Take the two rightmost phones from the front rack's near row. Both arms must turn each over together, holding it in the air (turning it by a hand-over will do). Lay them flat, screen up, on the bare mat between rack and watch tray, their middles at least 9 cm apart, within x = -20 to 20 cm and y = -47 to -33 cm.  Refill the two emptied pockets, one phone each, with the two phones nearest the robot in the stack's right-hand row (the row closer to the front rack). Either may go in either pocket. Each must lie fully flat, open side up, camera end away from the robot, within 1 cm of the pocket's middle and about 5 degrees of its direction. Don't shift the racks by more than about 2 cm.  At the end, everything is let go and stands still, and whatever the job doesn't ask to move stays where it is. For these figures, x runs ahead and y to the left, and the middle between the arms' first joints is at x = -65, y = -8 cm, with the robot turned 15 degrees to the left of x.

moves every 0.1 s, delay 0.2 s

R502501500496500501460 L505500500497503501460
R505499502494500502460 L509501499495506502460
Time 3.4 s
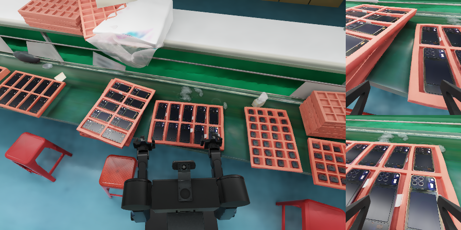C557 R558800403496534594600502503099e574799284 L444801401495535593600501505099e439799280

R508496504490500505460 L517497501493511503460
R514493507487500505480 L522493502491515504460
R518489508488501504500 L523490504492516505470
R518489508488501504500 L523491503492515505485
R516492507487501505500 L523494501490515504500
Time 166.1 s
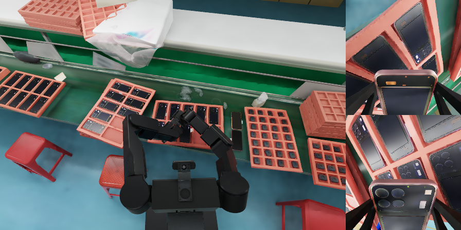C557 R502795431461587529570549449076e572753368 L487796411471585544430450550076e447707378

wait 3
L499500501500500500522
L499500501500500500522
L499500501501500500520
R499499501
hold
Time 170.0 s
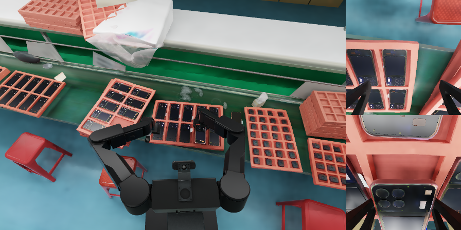C557 R545814421496598479599501487076e582728375 L456787402500599511400499508096e400714358

R501496506 L497502498
R501496506 L497501499
R501497505
R501498503
R501500501
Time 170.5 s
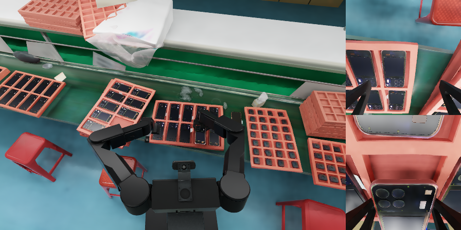C557 R545814421497598479599500487076e581728375 L455787402500599510400499507096e399714357

R501500501
hold
hold
hold
hold
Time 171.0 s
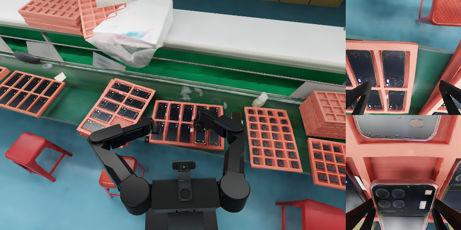C557 R546814421497598479599500487076e581728376 L455787402500599510400499507096e399714357

hold
R500504501499499500490
R501509502
R501512501
R502514497
R502513496
R502513495
R501510498
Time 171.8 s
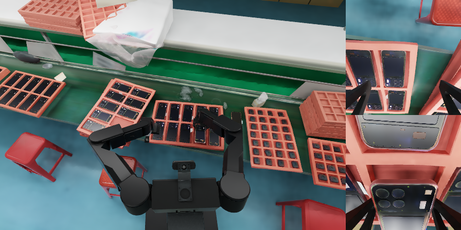C557 R546816423497598479599500488076e578728376 L455787402500599510400499507096e399714357

R501508500
R501506501e492500502
R502506501e492499502
R503505501
R503500505
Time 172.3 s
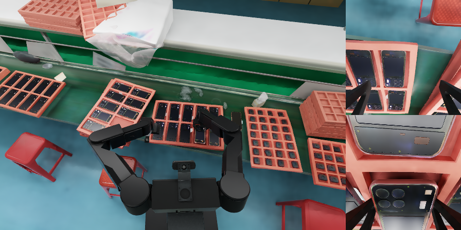C557 R546819423498597478599500488076e576730376 L455787402500599510400499507096e399714357

R502500505501500500490
R501501505
R501502503503500499490
R501503502505500499490
R501503499505499499490
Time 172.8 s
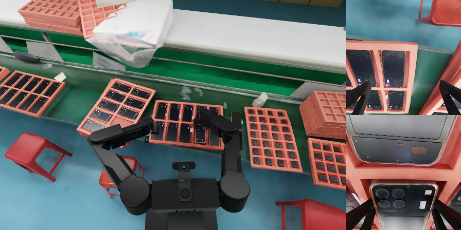C557 R546820426498598480599500488076e574730377 L455787402500599510400499507096e399714357

R500504498506499500490
R501504497505499500490
R501504496505499501490
R501503497
R501502496
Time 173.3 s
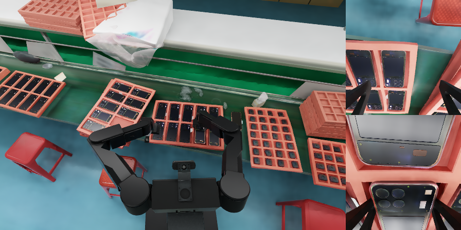C557 R546821426501599489599498489076e576730376 L455787402500599510400499507096e399714357

R500502496
R501502497
R502502497499501501514
R502501498499501500505
R502501499
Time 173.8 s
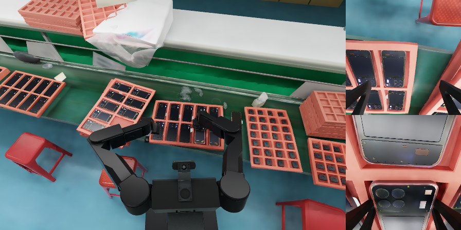C557 R546820426500600491599499489076e578730376 L455787402500599510400499507096e399714357

hold
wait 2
R500499499
R500497499
R500489499
R500482500
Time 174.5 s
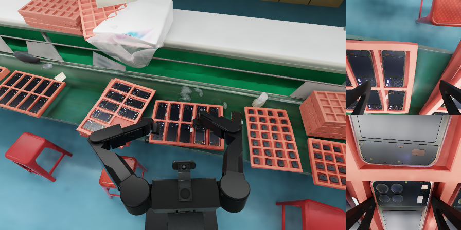C557 R546820426500600491599499489081e579729376 L455787402500599510400499507096e399714357

R499470502
R498459505
R497457505
R497462502
R497479499
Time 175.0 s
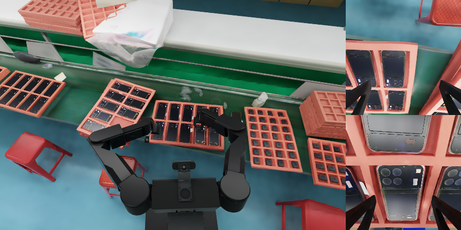C557 R547808426501600491599498488081e583723376 L455787402500599510400499507096e399714357

R498492499
R498499499
hold
hold
hold
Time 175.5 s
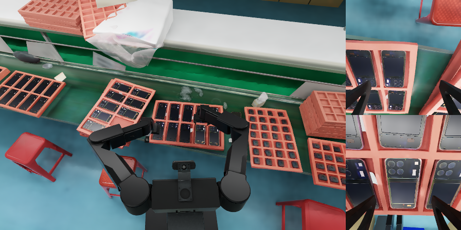C557 R546802426500600491599499489081e585718376 L455787402500599510400499507096e399714357

hold
hold
hold
hold
hold
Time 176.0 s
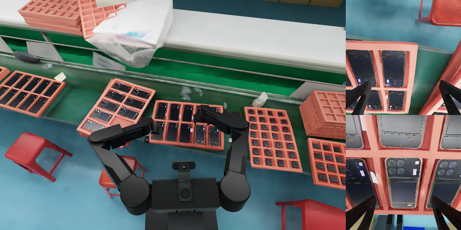C557 R546802426500600491599499488081e585718376 L455787402500599510400499507096e399714357

hold
hold
hold
hold
hold
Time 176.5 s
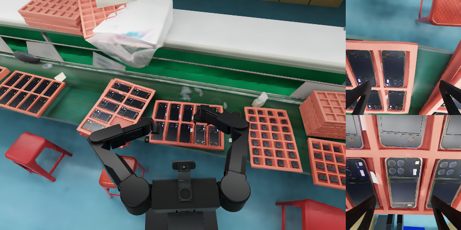C557 R546802426500600491599499488081e585718376 L455787402500599510400499507096e399714357

done
